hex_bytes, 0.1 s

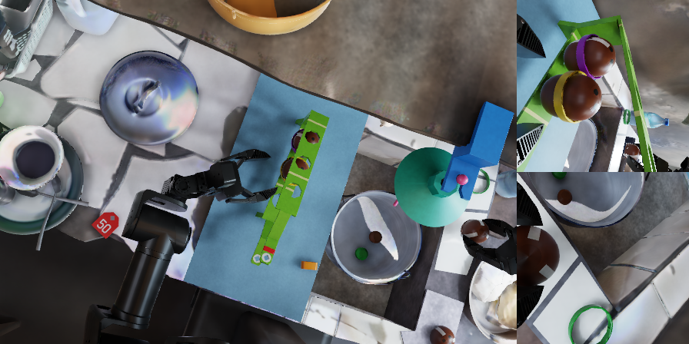R 683 1133 9, -30 85 44, 82 -1 58, 61. L 162 1098 144, 92 35 20, 22 -1 -98, 70. Camera 1380, 12 98 13, 99 -12 0

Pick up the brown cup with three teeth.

81B7C981484281F82DC9680080080080080080040F
